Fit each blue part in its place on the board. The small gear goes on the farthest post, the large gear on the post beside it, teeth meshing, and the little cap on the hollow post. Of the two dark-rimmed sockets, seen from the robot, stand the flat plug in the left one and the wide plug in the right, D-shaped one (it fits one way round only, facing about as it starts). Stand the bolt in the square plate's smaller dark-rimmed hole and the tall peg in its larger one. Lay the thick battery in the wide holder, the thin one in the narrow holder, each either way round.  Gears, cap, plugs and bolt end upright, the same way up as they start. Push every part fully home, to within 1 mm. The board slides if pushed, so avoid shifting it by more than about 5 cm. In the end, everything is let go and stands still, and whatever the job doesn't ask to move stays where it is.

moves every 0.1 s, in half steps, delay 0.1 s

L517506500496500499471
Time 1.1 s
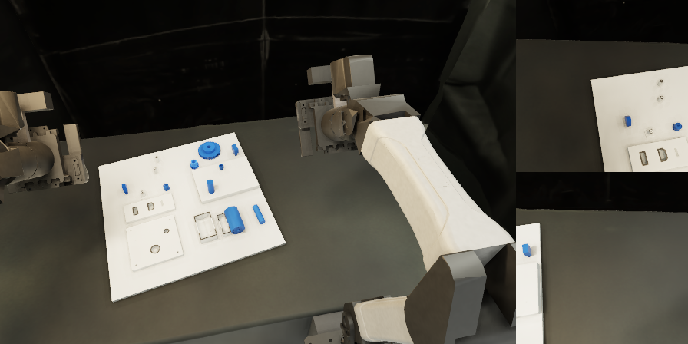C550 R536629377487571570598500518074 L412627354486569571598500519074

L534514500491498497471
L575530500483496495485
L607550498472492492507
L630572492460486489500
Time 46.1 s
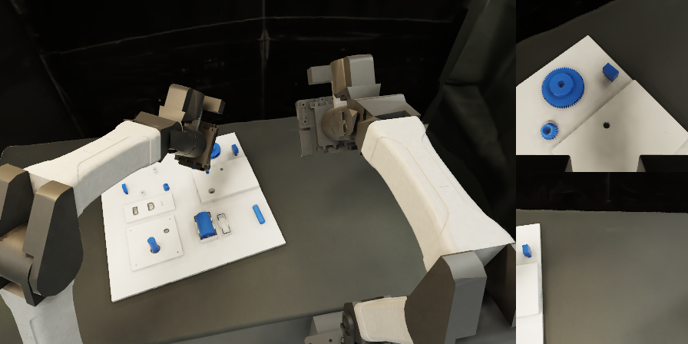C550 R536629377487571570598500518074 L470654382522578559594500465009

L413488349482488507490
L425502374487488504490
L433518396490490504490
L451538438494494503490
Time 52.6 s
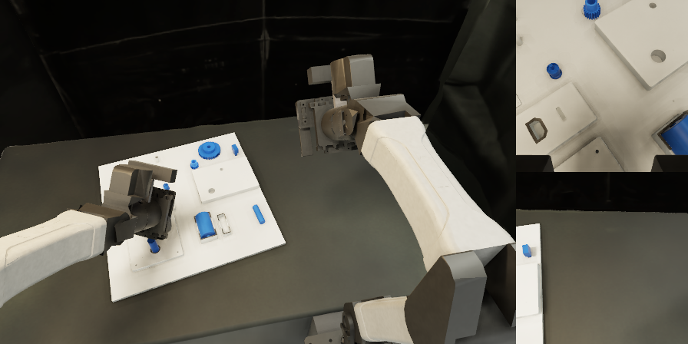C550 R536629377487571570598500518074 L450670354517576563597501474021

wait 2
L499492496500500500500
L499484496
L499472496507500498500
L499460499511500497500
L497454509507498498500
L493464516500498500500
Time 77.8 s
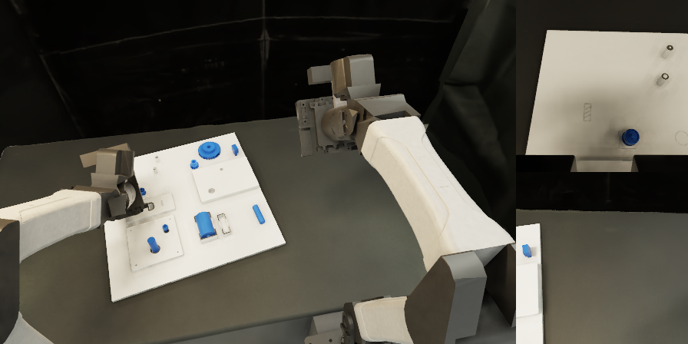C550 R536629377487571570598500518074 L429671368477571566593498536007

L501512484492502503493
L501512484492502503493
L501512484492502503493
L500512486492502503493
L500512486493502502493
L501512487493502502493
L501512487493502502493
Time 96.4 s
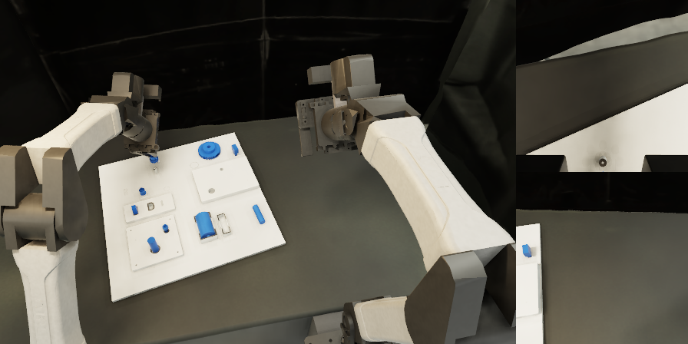C550 R536629377487570570598500518074 L434665405502583556600501495012

L501492501
L501492499
L501494499
L501494499
L501494499
L501494499
L501494499
L501494499
L501494499
L501494499
L501494499
L501494499
L501494499
L501494499
L501494499
L501494499
L501496499
L501496499
L501496499
L501496499
L500496500
L499496499
L499496499
L501496499
L501496499
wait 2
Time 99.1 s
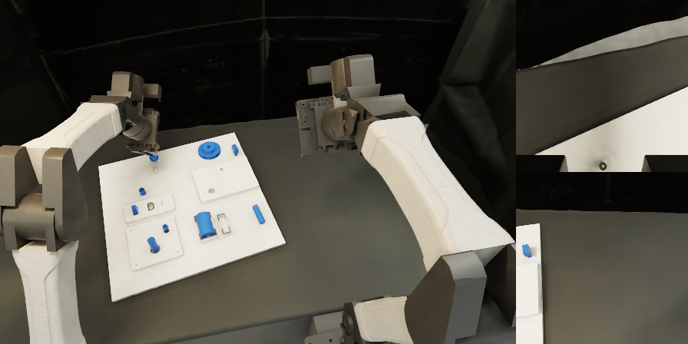C550 R536629377487570570598500518074 L434664405503582557600501495012

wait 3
L500494508504498499490
L502488516508500500490
L502494518508500500490
L502500518508500500490
L500508520506500500490
L500514520
L500520520
L500526520503500500490
L502530521
L500532523
L500534525
L500538528
L502540530
L503542531
L502544527500500500490
L500546523
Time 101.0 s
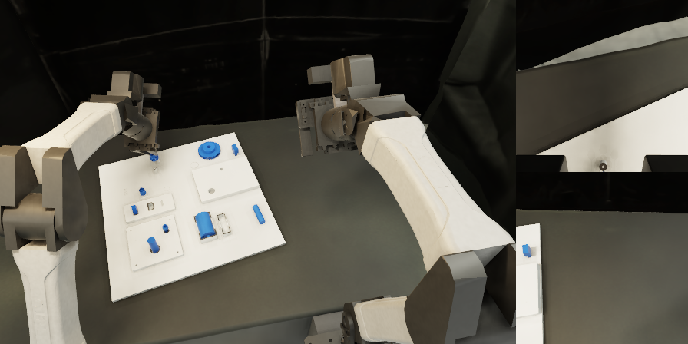C550 R536629377487570570598500518074 L434665405503582557600501495012

L500546520
L502548518499500499490
L500550520
L502552521
L502552521
L502548521
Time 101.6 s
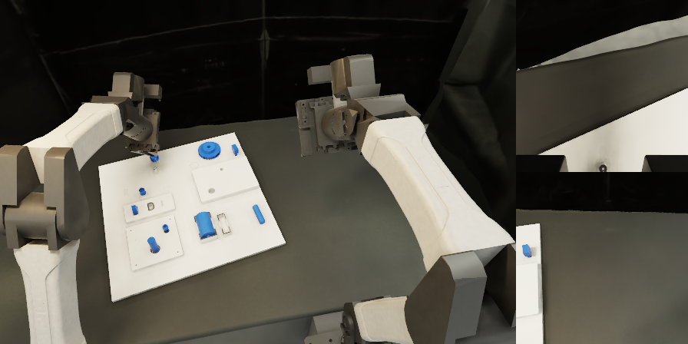C550 R536629377487570570598500518074 L434666406503583556600501495012

L500542523
L500540523
L502536518
L502532518
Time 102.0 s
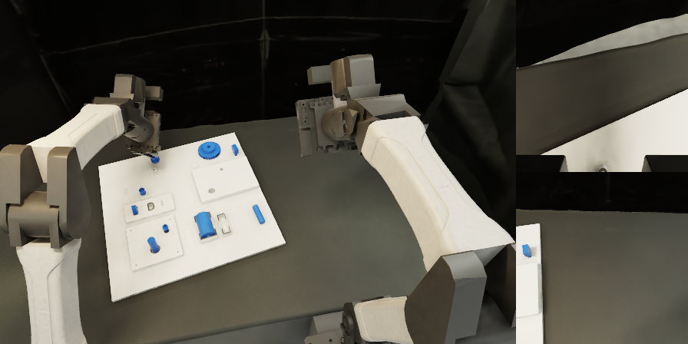C550 R536629377487570570598500518074 L434667406502583556600501495012

L502532518
L500532517
L500532517
L500532517
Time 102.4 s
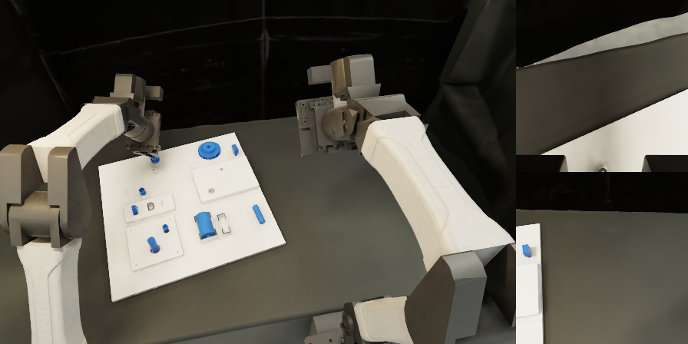C550 R536629377487570570598500518074 L434667406502583555600501495012

L500532517
L500532517
L500532517
L500532517
L500532517
L500508508
L499486501
L499480501
L499476501506500500490
L499470501506500500490
L500464500508500500490
L500464500508500500490
L500464500508500500490
L500464500506500500490
L500464500508500500490
L499466501507500498490
L499470499506500500490
L500482497
L499500496
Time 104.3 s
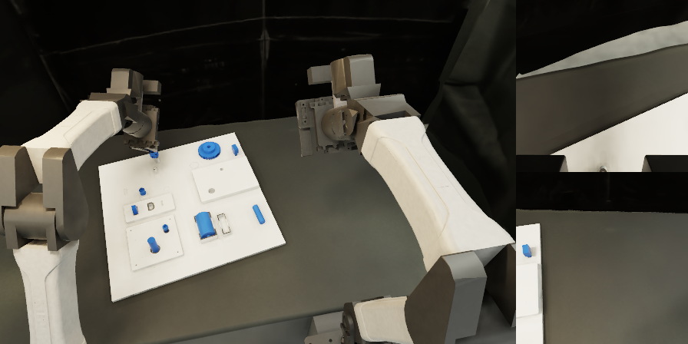C550 R536629377487570570598500518074 L434662407503581559600501495012

L500512494
L499514496
L500514494
L500514494
L499514496
L499512496
L500512494
L500512494
L499512496
L499504496
L499494496
L500476494
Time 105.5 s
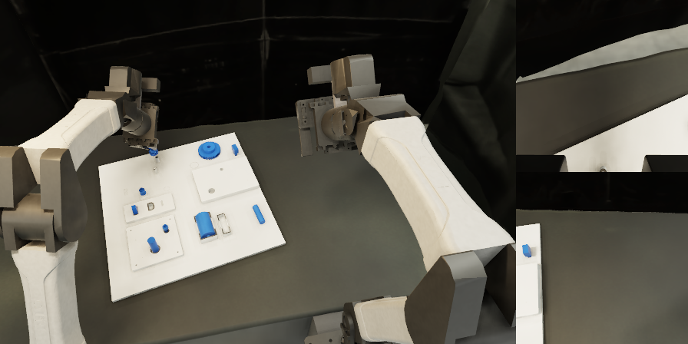C550 R536629377487570570598500518074 L434661407503580559600501495012

L501456496500500500490
L507450493500500500490
L511452486
L510474481499498501490
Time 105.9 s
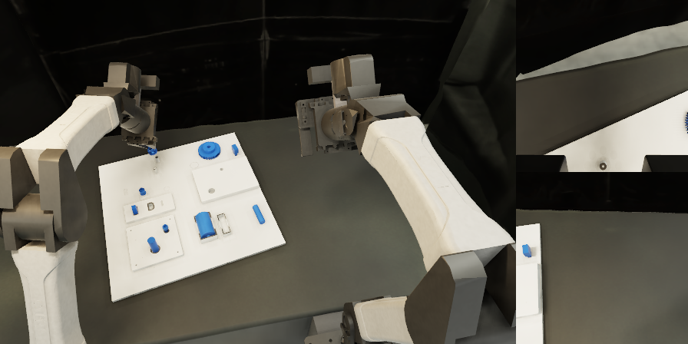C550 R536629377487570570598500518074 L434659406503582558600501495012

L505488486
L504502493
L501514499
L500506508507500498490
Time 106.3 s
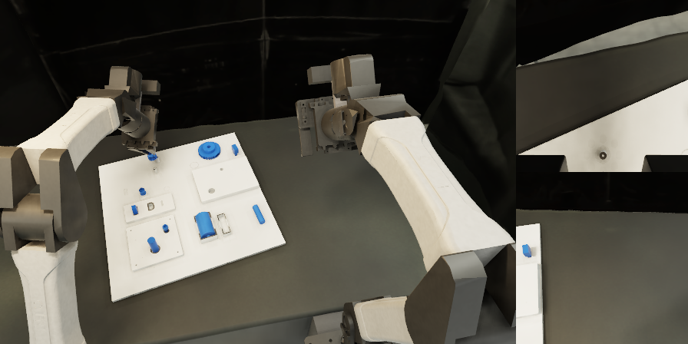C550 R536629377487570570598500518074 L434663403502584554600501495012

L500496523511500500490
L499490527514500500490
L500492525513498498490
L500494520510500498490
